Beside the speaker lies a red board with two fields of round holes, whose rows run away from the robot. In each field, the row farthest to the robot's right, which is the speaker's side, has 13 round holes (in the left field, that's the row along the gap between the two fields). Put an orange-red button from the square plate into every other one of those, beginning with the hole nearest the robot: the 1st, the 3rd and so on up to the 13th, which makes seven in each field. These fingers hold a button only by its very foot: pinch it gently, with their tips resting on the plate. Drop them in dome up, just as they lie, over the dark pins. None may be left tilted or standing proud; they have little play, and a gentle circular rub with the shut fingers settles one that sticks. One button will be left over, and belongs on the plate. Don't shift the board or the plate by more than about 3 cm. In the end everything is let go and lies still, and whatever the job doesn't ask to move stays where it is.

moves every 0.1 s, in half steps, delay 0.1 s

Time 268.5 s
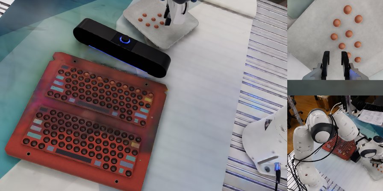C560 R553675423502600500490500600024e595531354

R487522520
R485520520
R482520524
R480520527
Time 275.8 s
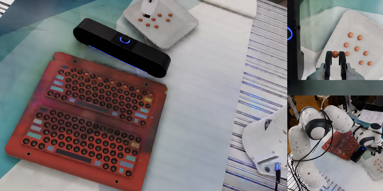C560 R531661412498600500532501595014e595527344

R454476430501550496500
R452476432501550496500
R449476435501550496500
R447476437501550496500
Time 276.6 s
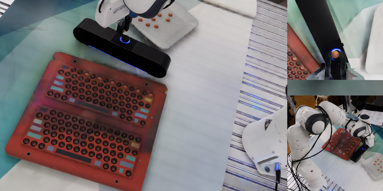C560 R512660390498600500574502568014e590527337

R434486443499552494500
R432488443501550494500
R430488443501550496500
R430492443501550496500
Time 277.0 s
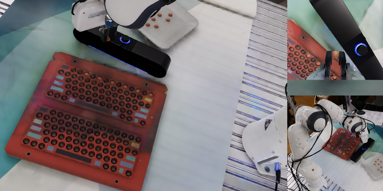C560 R501660380498600500588501547014e586529334

R432496445499550496500
R433506447499544496500
R433516447499538496500
R440532454499528496500
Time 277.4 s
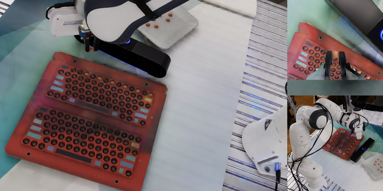C560 R490662371498600501596501527014e580532331

R449542462497520495500
R463538476497514495500
R473536490498510498500
R480530497500506498500
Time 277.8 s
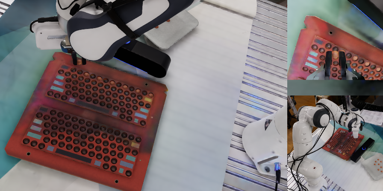C560 R485670365500600500598500521014e573537330

R482524499
R484518500
R484514498
R486510498
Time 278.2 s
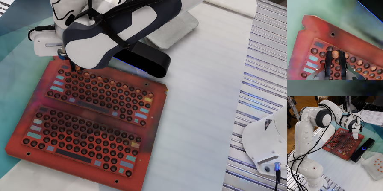C560 R484675364501600501598499521014e570540330

R488502500
R490496500
R490494500
R488494502
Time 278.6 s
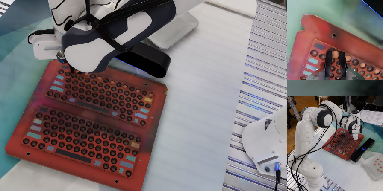C560 R484677364501600501598499521014e568542330

R483496503
R483494503
R483492503
R488492502
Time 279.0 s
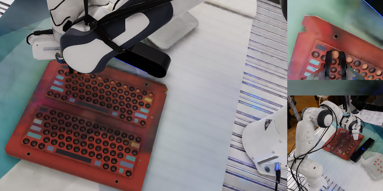C560 R482678364501600501598499521014e568543331

R491492503
R494492501
R494492501
R496492501
